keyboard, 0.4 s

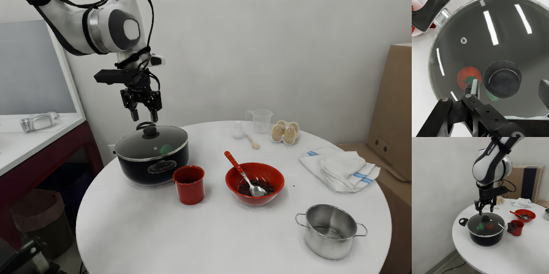R -218 263 682, -2 100 -1, -90 -1 43, 72. Camera 456, -4 44 90, 100 8 0

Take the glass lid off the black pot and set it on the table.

> x1
